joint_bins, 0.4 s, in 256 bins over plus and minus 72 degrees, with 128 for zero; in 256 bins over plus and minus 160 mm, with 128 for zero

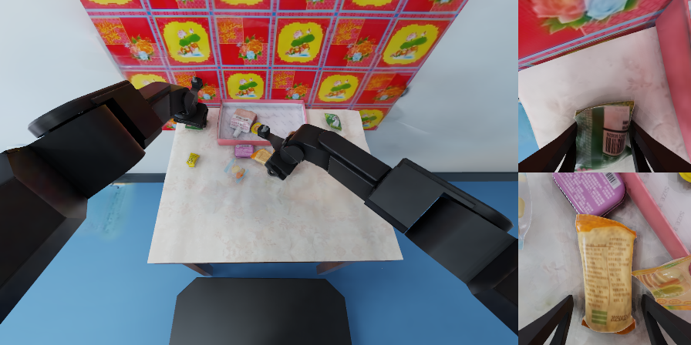R joints -35 14 55 -65 -33 16 59, 580 -39 16, 20 28 -94, 82 -57 1, 68. L joints 56 -9 -62 11 54 -13 -41, 741 222 13, 32 -9 -94, -28 -96 0, 48. Torso joints 115. Base. Camera 221 23 600, 49 -1 -87, 1 -100 2

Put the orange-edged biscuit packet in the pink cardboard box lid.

128 128 128 128 128 128 128 140 128 128 128 129 128 127 128 160 128 128 128 128
